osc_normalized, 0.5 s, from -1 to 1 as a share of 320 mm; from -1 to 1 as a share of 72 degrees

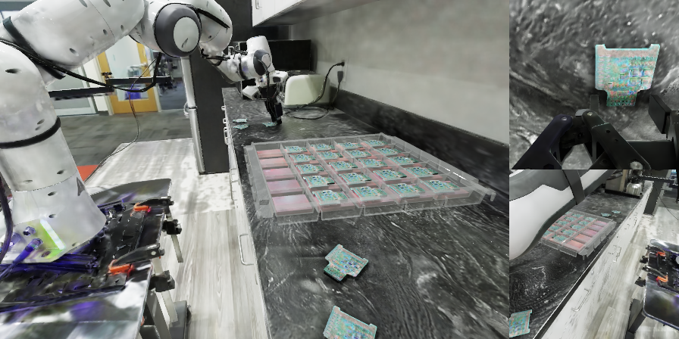R 647 522 16, 25 2 -97, -12 99 -1, 55. Camera 334 -521 324, 17 88 -45, 98 -21 -3

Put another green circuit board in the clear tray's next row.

[0.001, 0.000, -0.001, 0.002, 0.001, 0.000, 0.64]
